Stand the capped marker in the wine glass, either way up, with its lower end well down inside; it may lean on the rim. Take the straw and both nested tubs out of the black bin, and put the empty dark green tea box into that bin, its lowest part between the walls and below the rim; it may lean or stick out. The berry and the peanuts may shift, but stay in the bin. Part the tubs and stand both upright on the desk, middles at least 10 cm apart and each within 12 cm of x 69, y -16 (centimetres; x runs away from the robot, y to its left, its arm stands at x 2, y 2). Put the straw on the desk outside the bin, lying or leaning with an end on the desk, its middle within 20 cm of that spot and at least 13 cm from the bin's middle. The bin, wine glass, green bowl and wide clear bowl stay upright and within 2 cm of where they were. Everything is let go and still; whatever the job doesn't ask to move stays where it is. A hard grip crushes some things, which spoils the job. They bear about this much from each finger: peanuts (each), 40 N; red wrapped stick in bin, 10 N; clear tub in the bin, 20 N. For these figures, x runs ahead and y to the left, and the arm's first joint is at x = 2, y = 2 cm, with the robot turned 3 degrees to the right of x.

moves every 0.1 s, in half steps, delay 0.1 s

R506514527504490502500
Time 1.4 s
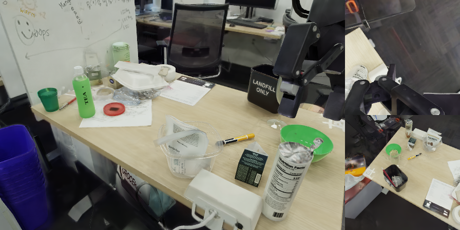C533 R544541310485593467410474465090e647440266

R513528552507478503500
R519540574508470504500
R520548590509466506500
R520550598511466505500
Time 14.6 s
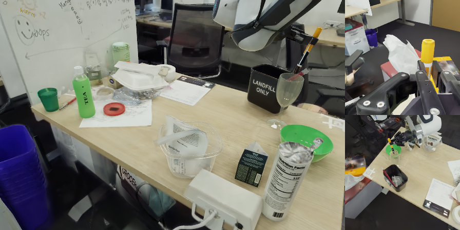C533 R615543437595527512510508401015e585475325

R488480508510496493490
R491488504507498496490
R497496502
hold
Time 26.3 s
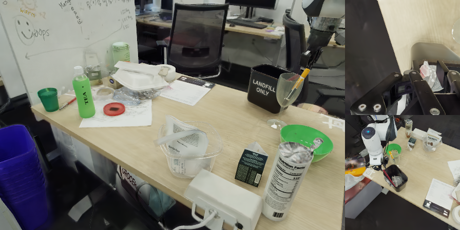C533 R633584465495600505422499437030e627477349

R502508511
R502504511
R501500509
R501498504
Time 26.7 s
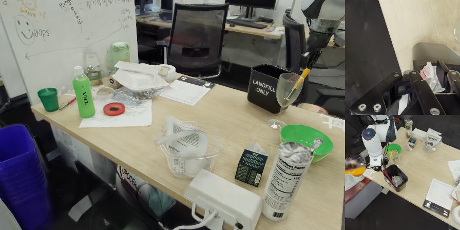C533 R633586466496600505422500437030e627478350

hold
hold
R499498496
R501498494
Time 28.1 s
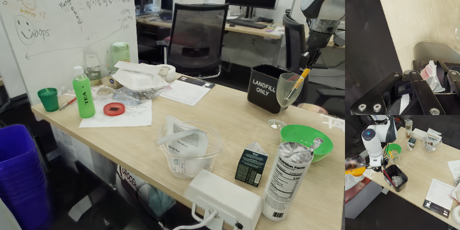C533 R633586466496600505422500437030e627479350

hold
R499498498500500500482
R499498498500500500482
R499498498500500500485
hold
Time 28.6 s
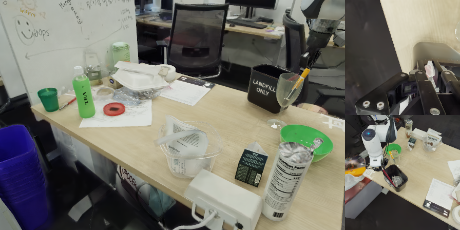C533 R633586466496600505422500437014e627479350

hold
hold
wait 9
R510474483
R525448469
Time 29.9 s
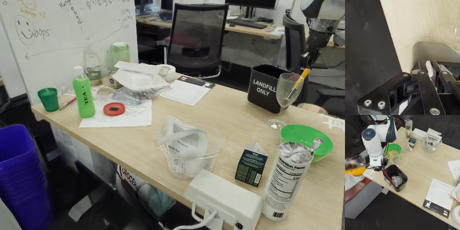C533 R633585466496600505422500437012e627478349

R533422456
R538406445501498502500
R524398446511494509500
R510396450519492518500
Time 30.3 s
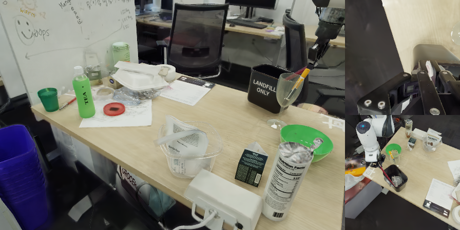C533 R638575462495600506422500438012e629471345

R490404463530490526500
R478414478537490530500
R471422486540490531500
R468426492543490531500
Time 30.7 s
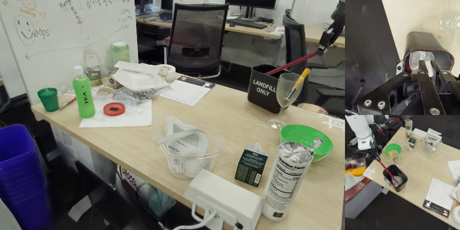C533 R636560458481597517425497434012e632459334

R479450495531494520500
R492470496521498510500
R502488499511500502500
R502496506509500499500
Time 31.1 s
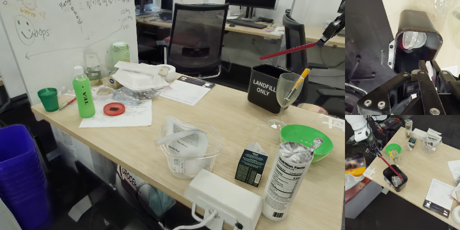C533 R632553456469591528427497432012e635453327

R505500511508500497500
R507498514508500497500
R508498512506500498500
R506498508
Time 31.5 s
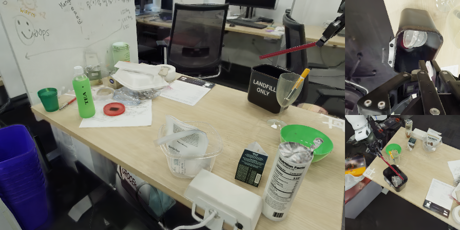C533 R632553457470590530427499431012e636453326

R503498505
hold
hold
hold
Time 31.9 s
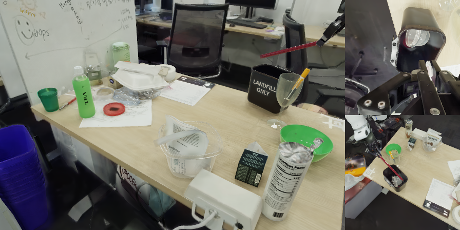C533 R633553457470590532427500431012e636453326

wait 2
R474504486500496500500
R448508472500492500500
R424512459500488500500
R437508463500490500500
R436508459500490500500
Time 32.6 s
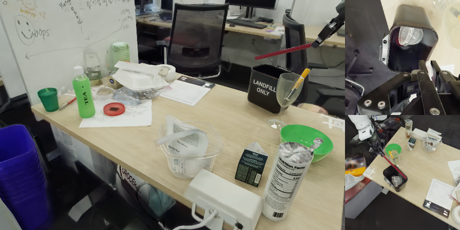C533 R626554455468590530430499429012e635452325

R434510455500488500500
R426512451500488500500
R444510460502490499500
R442514460501490497500
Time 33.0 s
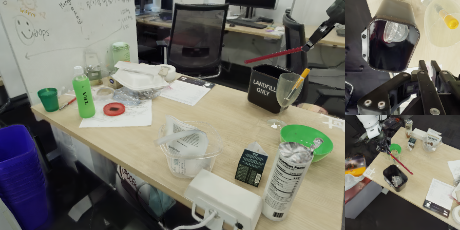C533 R616556449466590528434499424012e633450322

R438518458501490497500
R427524453500488500500
R444518463500490500500
R444522463500490500500
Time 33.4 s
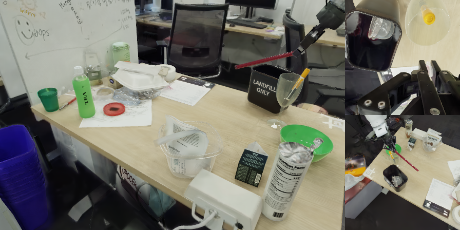C533 R606559444465590526439499421012e631449320

R444528463502490499500
R436534459502488499500
R449526467502492499500
R446530466500492500500
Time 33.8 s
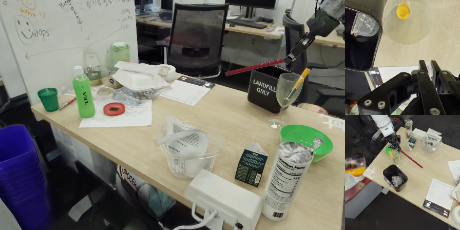C533 R596564437463590524444499417012e629449320

R442532467500490500500
R435540464500488500500
R449532474501492497500
R446538474501492497500
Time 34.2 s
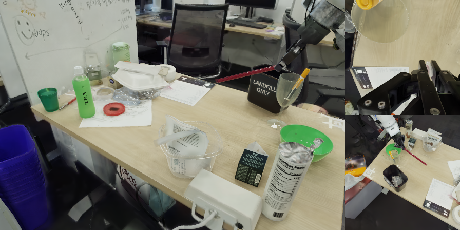C533 R587569432462590522449499414012e627449319

R442544474501490497500
R432552471500488500500
R446542481500492500500
R444544482500492500500
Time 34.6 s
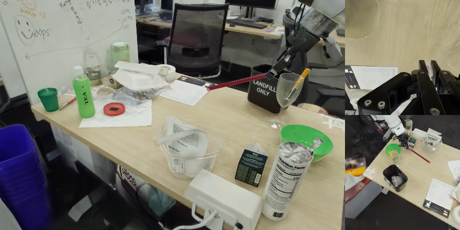C533 R579573427461590520453499412012e625450320

R441546480502490499500
R430552475502488499500
R444542482500492500500
R441546480499492498500
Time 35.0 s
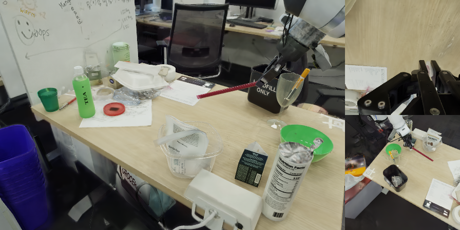C533 R571579422460590518457499410012e623451322

R438546479500490500500
R428552476500488500500
R443542483500492500500
R440546482502492499500
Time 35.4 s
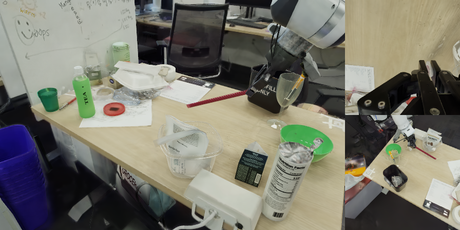C533 R561585416459590515463499407012e619454324

R436548483502490499500
R427554477500488500500
R441544487500492500500
R452560494498494494500
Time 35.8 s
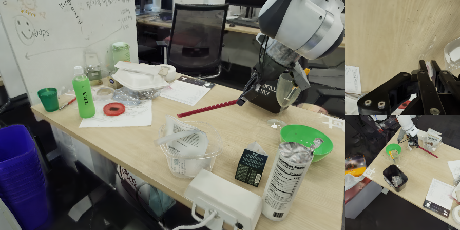C533 R554590411459590514467499406012e616456326

R463574498497496488500
R471578503496496486500
R486592507494498480500
R498600511493500476500
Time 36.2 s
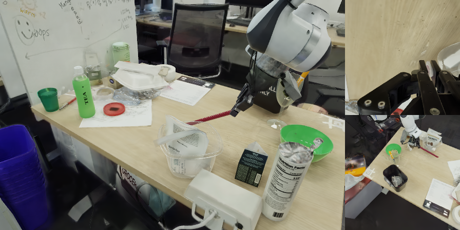C533 R550598408462592511471499404012e612460329

R504588517494502477500
R504588517493502476500
R501584516493502476500
R502580513492502474500
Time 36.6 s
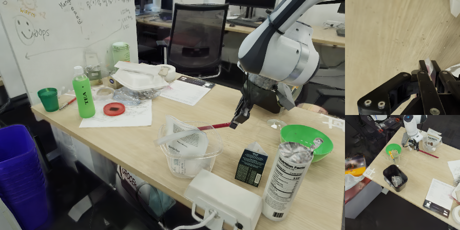C533 R552610407473596508471500404012e605466331

R498564511492502481500
R498554511492502481500
R499548513491502482500
R501542512491502482500
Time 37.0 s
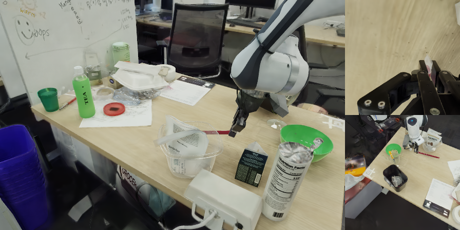C533 R553618407481598507471501404012e598471332

R501540512492502484500
R499536510494502484500
R501536509494500484500
R501534509494500484500
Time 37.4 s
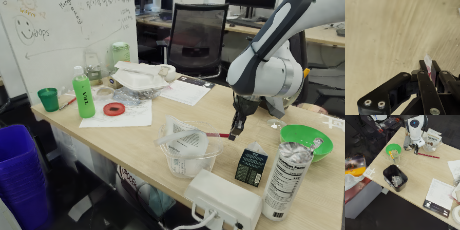C533 R553622407487599504471500404012e594475332

R501534509494502484500
R501528509494502487500
R501522509495502489500
R501516509496502491500
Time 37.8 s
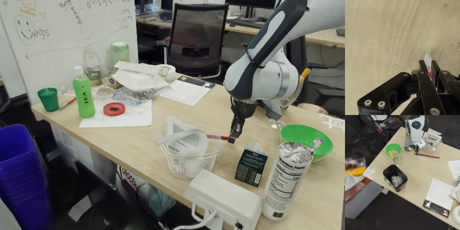C533 R553625407490599503471500404012e592477332

R501512509497500492500
R500512507497500492500
R500512507497500492500
R500510507497502492500
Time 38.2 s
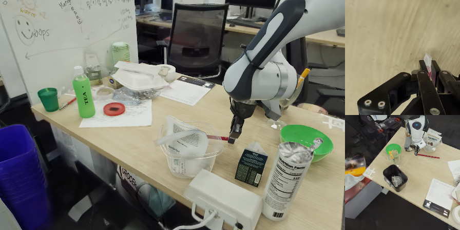C533 R554626408491600503471500404012e592478333

R501508504
R499506503
hold
hold
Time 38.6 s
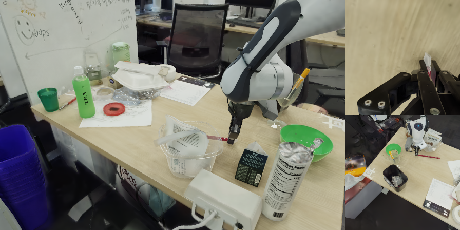C533 R553627408494600502470500405012e590479332

hold
R502496499
R501496497
R501496497
R501496497
R501496497
R501496497
R501496497
R501496497
R501496497
R501496497
R501496497
R501496497
R501498497
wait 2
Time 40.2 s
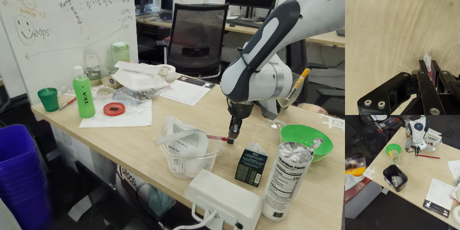C533 R553627409494600502470500405012e590479332

hold
R501500497498500501518
R501500497499500503518
R500500500499500503516
R500500500501500502506
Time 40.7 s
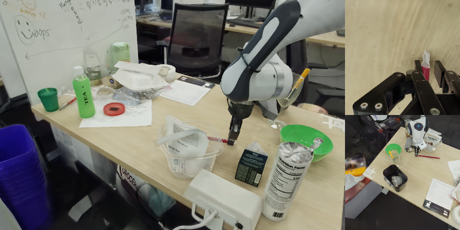C533 R554627408494600501470500405027e590479332

hold
hold
hold
hold
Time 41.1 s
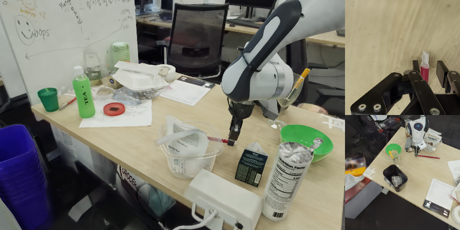C533 R554627408494600501470499405030e590479333

hold
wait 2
R501462504
R501424504
R516398530500492500505
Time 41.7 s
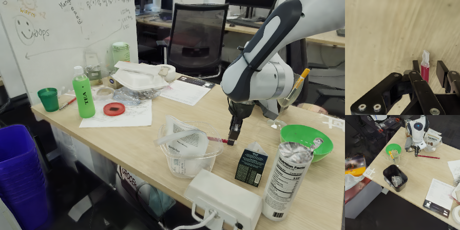C533 R553625409493600502470500405030e591478332

R533386550499486498505
R547402562498482497511
R553424568496480498507
R551444572496480498506
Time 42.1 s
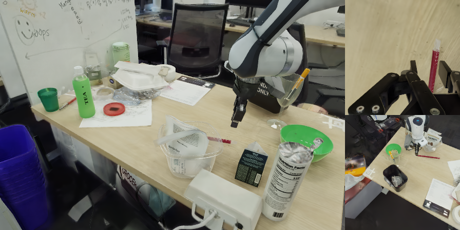C533 R558608418491600504477502403042e597471331

R532470551496484498500
R526472553498484497506
R521470556498482497506
R523462566498480497505
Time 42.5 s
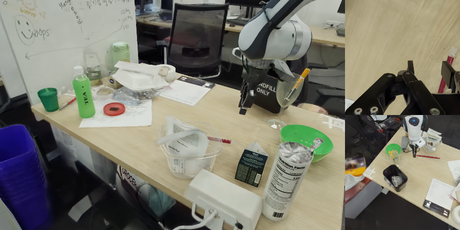C533 R564603425491599504484503401046e601469333

R519472553496486498500
R523472559496486498507
R525472563496484498507
R527468573498480497505
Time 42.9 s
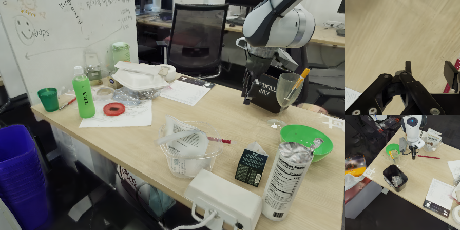C533 R568597433490599505491504400053e605469335

R520480559496484498500
R521482563496484498506
R521482568497482495506
R525476577497480495506
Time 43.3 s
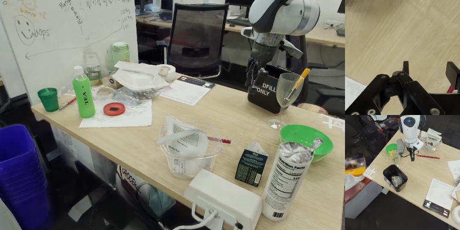C533 R573590442490599505499505400059e608470337

R517486561498486497500
R521486563498486497507
R526486567498482497507
R531480575498480497506
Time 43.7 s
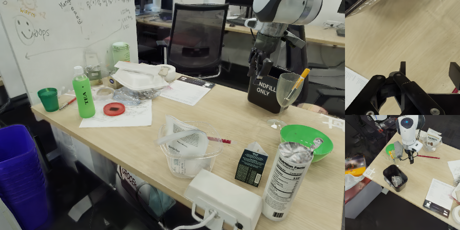C533 R577585450489599505507506400066e611472340

R521490560496484498500
R531492561496484498507
R540496560497482495507
R549494566498478497507
